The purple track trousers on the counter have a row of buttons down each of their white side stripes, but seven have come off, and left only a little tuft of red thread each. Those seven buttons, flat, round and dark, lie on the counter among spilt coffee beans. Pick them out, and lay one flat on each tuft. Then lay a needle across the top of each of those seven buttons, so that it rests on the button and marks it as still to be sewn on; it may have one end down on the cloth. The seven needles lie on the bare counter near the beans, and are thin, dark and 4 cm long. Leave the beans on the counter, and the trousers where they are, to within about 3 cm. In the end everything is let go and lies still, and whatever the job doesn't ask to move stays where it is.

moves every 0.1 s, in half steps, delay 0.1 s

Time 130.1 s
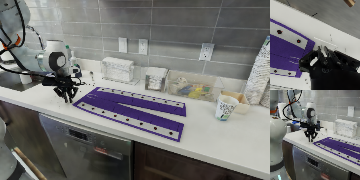C530 R408621423498600499400498504024e406479334

R496506483501502494500
R497504485501502494500
R496504486
R497504488
R496500491
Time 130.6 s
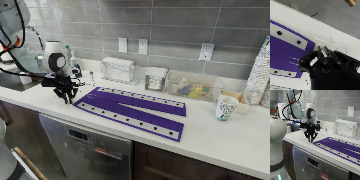C530 R408621422499600499400499505024e406479334

R496500491
R496500491
R497500492
R498500494
R500500496
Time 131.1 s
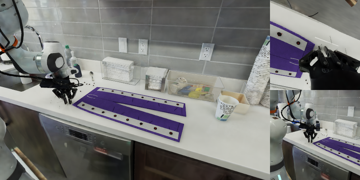C530 R408621421500600500400500505024e405479333

R501500497
hold
hold
R502500499500500500476
R502500499500500500476
R502502499500500500478
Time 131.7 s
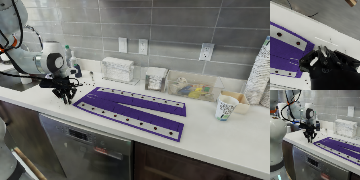C530 R407621421500600500400500505011e405478333

R504502500500500500489
R506500501
R506500501
R506500501
R504500502
R504500502
R504500502
R504500502
R504484502
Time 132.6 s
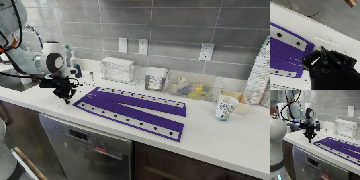C530 R408621421500600500400500505001e405478333

R501468502
R507448500500504500499
R512430497500508500499
R522426490501512502500
R533428486499516503499
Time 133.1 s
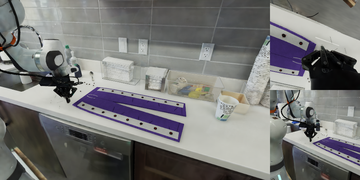C530 R410616420501600500400501509001e404477329

R547442477499516503499
R559456469499516503500
R570470464499516503500
R574478459499514503499
R577482460500514504500
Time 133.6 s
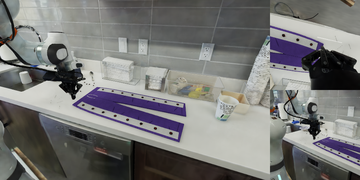C530 R423610416502600500402502521001e402476322

R577484460500514504499
R573484462500514504499
R570486464500514504500
R544486476500508504499
R537488481500508504499
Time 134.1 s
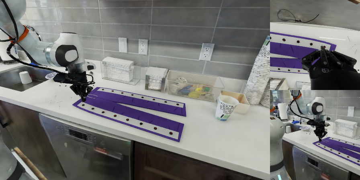C530 R439610409501600499405502533001e404475320

R532488484502508503499
R525488486502506503499
R523494488502506503499
R518500491502506503499
R516504495502506503499
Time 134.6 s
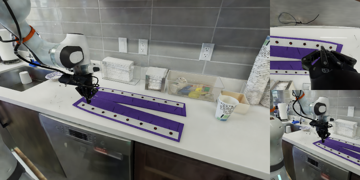C530 R445611405501600499408501539001e405475319

R512504500502506503499
R509508503504506502499
R507510507504506502499
R507514510504508502499
R503516512504506502499
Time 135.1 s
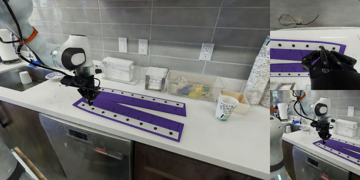C530 R448612403500600498409501542001e406475320

R503516515504506502499
R500512514
R498506516
R498502516
R498500516
